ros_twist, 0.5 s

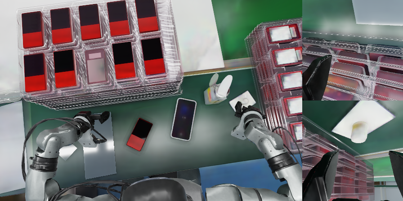R 232 -350 69, 49 -29 -82, 52 86 0, 55. L 287 180 79, 39 -33 -86, 15 94 -29, 80. Camera 168 6 864, 17 -3 -99, -15 -99 0

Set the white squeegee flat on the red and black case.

right_twist: {linear: {x: 0.033, y: -0.025, z: -0.066}, angular: {x: 0.00, y: 0.00, z: 0.00}}
right_gripper: {position: 0.055}
left_twist: {linear: {x: 0.000, y: 0.000, z: 0.000}, angular: {x: 0.00, y: 0.00, z: 0.00}}
left_gripper: {position: 0.080}
